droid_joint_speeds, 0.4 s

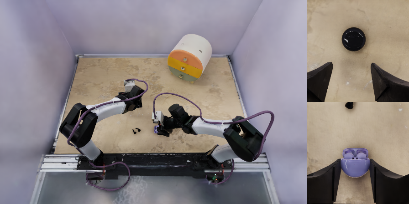R joints 46 83 31 7 -28 -27, 179 -23 36, 9 78 -62, 99 -10 1, 49. L joints -37 95 55 -19 -31 -38, 333 143 52, 65 15 -74, 18 -98 -4, 70. Camera -156 15 951, 49 -1 -87, 0 -100 1

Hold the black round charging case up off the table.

[0.02, 0.02, 0.03, -0.05, 0.05, -0.02, 0.92, 0.01, 0.04, 0.02, 0.02, 0.00, 0.03, 0.22]
